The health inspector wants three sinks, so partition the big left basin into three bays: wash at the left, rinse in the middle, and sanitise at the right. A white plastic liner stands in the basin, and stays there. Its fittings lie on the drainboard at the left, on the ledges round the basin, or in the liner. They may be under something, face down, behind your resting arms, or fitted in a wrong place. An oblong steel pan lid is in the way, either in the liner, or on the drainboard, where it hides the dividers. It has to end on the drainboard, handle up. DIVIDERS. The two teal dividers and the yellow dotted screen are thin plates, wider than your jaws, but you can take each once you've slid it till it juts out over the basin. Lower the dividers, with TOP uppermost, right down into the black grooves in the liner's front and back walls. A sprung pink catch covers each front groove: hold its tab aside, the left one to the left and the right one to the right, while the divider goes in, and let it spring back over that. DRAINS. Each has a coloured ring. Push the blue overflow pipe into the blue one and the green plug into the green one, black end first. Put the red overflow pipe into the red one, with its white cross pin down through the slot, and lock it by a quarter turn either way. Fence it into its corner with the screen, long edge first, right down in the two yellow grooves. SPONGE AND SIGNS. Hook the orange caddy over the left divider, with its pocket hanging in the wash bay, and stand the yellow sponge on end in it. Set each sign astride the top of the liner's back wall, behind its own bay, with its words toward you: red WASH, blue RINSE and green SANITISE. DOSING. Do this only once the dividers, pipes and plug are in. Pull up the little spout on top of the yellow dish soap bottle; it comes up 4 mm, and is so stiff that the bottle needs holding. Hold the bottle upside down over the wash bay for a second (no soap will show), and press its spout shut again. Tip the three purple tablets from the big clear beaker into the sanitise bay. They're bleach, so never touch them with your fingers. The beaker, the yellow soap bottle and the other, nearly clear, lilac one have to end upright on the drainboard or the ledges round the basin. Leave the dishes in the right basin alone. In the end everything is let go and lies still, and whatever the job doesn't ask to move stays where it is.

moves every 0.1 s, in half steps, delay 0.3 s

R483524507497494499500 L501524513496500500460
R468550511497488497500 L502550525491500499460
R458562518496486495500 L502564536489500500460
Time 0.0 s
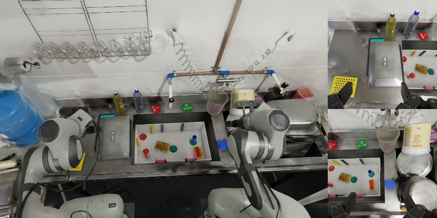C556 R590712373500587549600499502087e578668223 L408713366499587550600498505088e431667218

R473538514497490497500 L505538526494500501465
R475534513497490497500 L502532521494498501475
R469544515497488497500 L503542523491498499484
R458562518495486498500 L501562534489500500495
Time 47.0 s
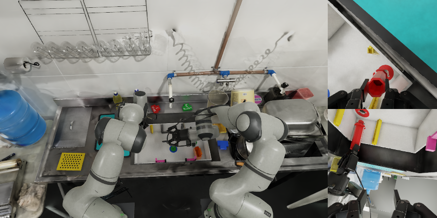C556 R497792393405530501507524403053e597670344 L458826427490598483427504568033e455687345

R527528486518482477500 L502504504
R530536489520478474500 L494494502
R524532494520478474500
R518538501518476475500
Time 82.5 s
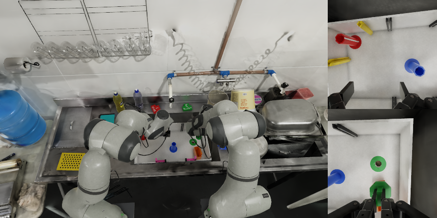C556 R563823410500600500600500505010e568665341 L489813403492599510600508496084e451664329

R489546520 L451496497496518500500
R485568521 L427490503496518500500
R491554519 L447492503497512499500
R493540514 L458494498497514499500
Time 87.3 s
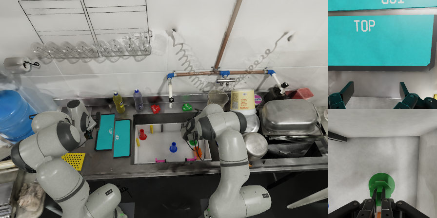C556 R558853417500600499600500505010e564691358 L377803408500600500506500400084e397659322

R501512502
R500510500
R500510500
R500514500
R501514502
R499508503
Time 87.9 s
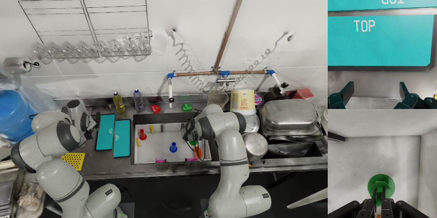C556 R558855417500600499600500504010e564693359 L377803408500600500506500400084e397659322

hold
hold
hold
hold
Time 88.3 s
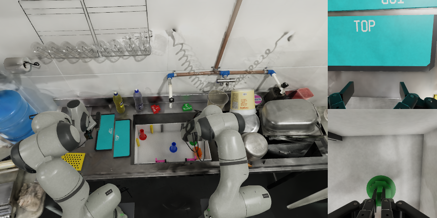C556 R558858417500600499600500504010e564695360 L377803408500600500506500400084e397659322

R500504500
R500510500
R500516500
R500518500
R500510500
R501510502
R500510500
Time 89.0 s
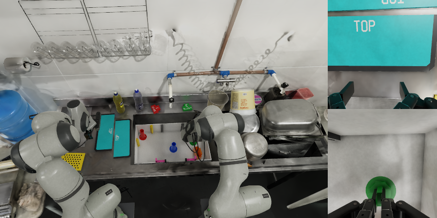C556 R558859417500600499600500504010e564696360 L377803408500600500506500400084e397659322

R500510500
R500510500
R500510500
R500510500
R501510502
R500510500
R500510500
R500510500
R501510502
R501510502
R500506500500500500514
R500502500500500500514
R500502500500500500514
R501500502500500500506
hold
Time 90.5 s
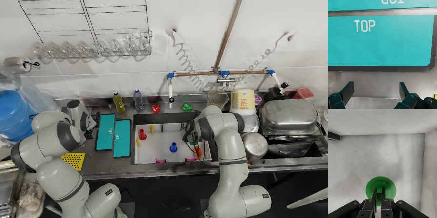C556 R558859417500600499600500504014e564696360 L377803408500600500506500400084e397659322

hold
hold
hold
R499470498500500500506 L498500501
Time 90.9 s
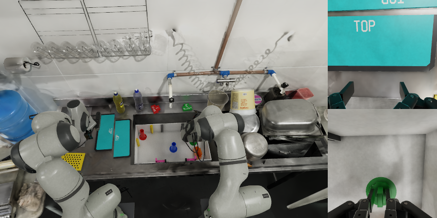C556 R558860417500600499600500504024e564695359 L377803408500600500506500400084e397659322

R497440499501500502506 L496500502
R496426495 L494500502
R480436489492500508500
R464450487487502514500
R457444492485502517500
R477458497491500510500
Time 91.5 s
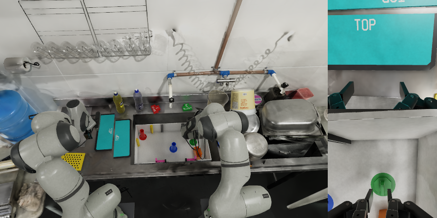C556 R556847417498600498600502504030e566686356 L376803408500600500506500400084e397659322

R470464491489500511500
R455462486487502516500
R449444491484502520500
R471456497488502514500
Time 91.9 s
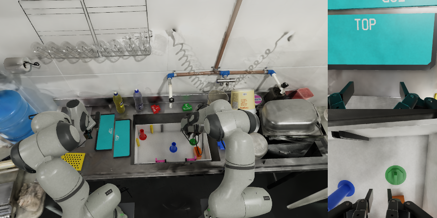C556 R549838415488599489599512503030e571680353 L376803408500600500506500400084e397659322

R465470493489502515500
R450470489490502522500
R446458490489502524500
R449458491489502526500
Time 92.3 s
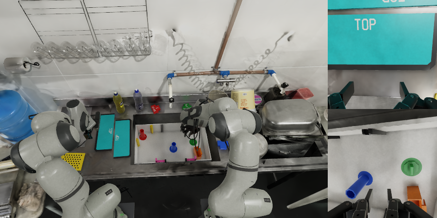C556 R541830414478596481597523500030e574677352 L376803408500600500506500400084e397659322

R440466486491502530500
R452478490493502525500
R453484492496502526500
R440482491495504535500
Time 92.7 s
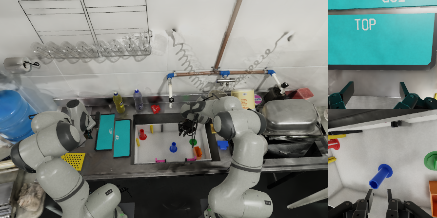C556 R530822412460588475592540496030e579677352 L376803408500600500506500400084e397659322

R456488493498504525500
R462494492499502524500
R441488490498502531500
R424488489497506540500
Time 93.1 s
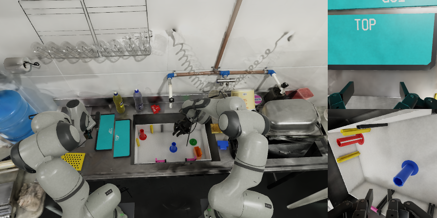C556 R519818410442577473581558492030e585680353 L376803408500600500506500400084e397659322

R433494491501508539500
R460494493501504523500
R458492494502504519500
R439486493503506527500
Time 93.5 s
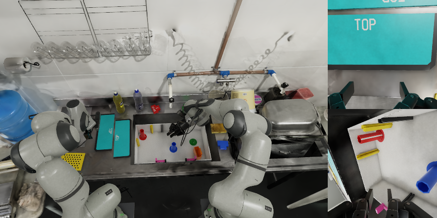C556 R507815408425561474565575489030e591686356 L376803408500600500506500400084e397659322

R447494492502508525500
R456502495504508520500
R442484496506510525500
R439486495505510522500
